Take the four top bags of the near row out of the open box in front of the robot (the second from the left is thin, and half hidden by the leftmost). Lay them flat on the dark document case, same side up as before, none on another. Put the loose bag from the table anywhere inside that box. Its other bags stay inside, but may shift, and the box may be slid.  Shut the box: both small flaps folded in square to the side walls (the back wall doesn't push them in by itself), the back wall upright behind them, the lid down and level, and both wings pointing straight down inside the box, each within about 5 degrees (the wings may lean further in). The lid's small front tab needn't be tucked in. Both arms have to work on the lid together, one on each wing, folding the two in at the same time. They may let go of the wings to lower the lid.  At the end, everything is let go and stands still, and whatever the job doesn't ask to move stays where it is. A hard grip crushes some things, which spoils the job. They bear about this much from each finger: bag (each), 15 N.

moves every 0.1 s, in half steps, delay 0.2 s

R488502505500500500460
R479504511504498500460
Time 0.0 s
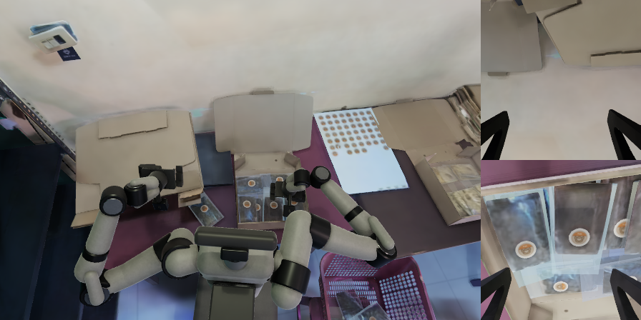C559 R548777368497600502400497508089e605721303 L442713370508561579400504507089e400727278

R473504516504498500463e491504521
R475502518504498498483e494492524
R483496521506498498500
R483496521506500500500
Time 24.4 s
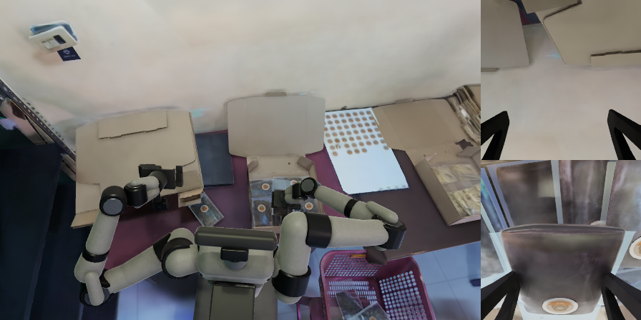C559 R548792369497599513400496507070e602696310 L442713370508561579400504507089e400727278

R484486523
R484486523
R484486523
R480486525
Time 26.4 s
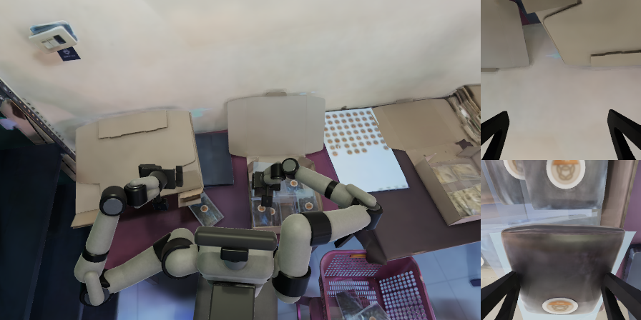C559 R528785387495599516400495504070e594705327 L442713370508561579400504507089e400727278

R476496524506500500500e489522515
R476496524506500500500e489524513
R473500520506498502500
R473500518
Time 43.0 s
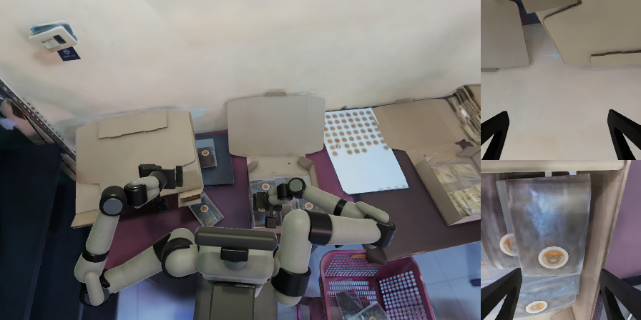C559 R526790365479597509402479497070e601706314 L442713370508561579400504507089e400727278

R500510496502502502500
R504520494
R505524490502500500500
R501522492
R497518492504500500500
R493516492
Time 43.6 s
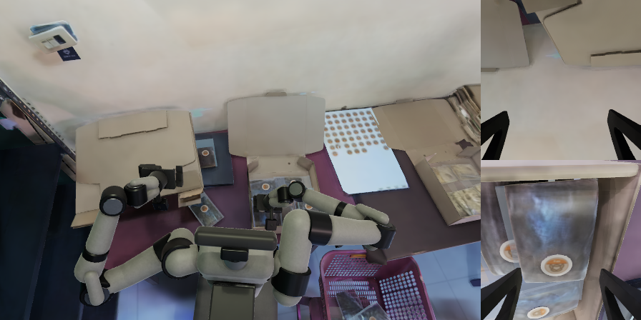C559 R527793364479597511402479497070e602707313 L442713370508561579400504507089e400727278

R493516492502500502500
R498512496e496494504
R496510496e496492506
R500508506504500500500
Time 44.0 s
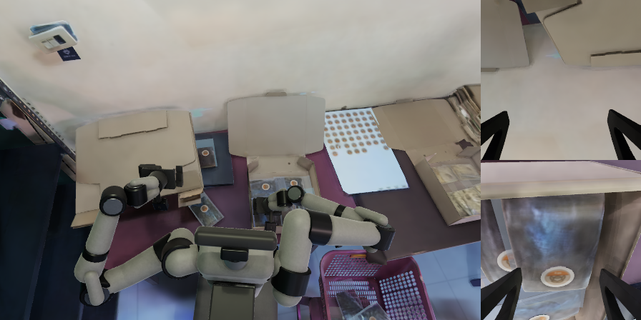C559 R526797362479597513402479496070e602709312 L442713370508561579400504507089e400727278

R499508510506500500500
R498510502
R496512498502502500500
R498512498
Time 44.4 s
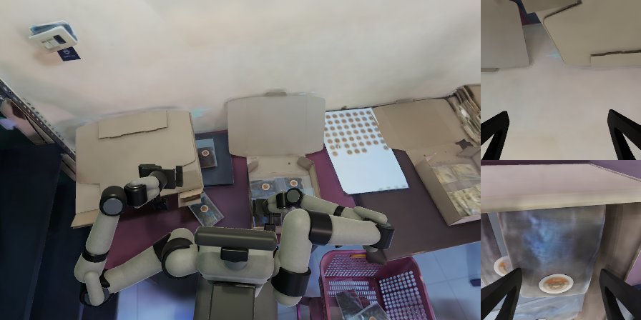C559 R526798362478596515402479495070e601708312 L442713370508561579400504507089e400727278

R498510496
R500510498
R498512500e495498508
R500514498e495496508
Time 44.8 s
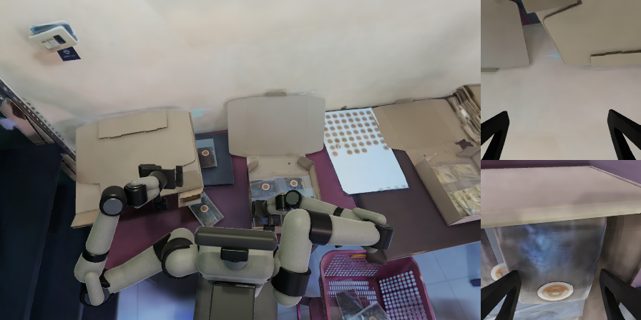C559 R525800362479596516402479496070e601709312 L442713370508561579400504507089e400727278

R502510504
R501508508
R502510502
R502508500500500500495
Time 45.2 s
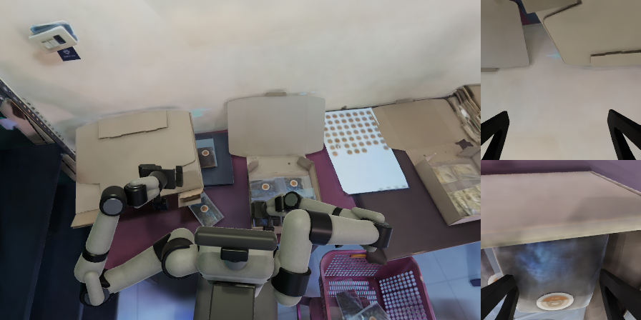C559 R525802361478596516402479496070e601709313 L442713370508561579400504507089e400727278

R502506500500500500495
R502504500500500500495
R502504500500500500495
R502504500500500500495
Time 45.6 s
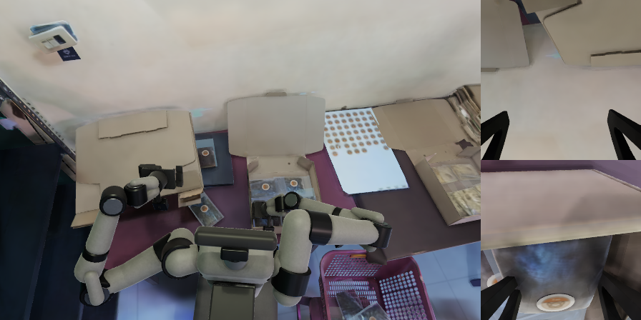C559 R525802362478596516402479496064e600710313 L442713370508561579400504507089e400727278

R502504500500500500495
R500502500500500498495
R500502500500500498495
R502500500500500500495
